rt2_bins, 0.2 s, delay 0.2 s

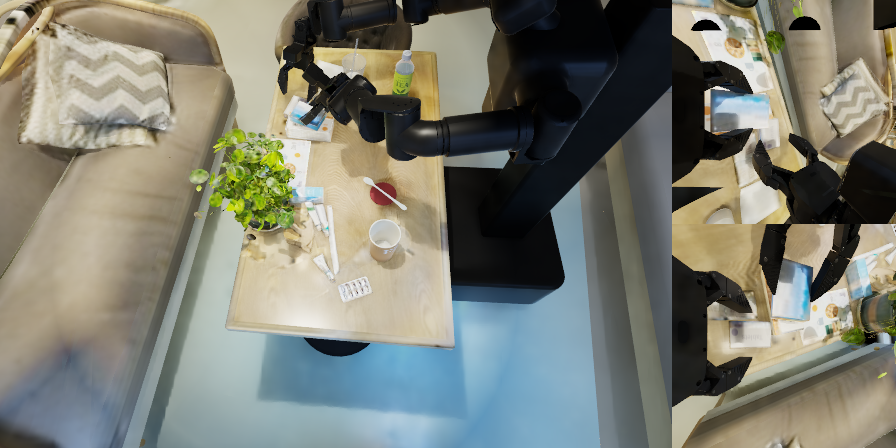R 624 -221 60, 14 31 -94, 95 -30 4, 87. L 573 -115 95, 56 -22 -80, -36 -93 0, 68. Camera 403 828 1114, 4 -46 -89, -100 -7 -1

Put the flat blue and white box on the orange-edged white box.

0 128 128 128 128 128 128 50 128 127 125 128 129 128 105
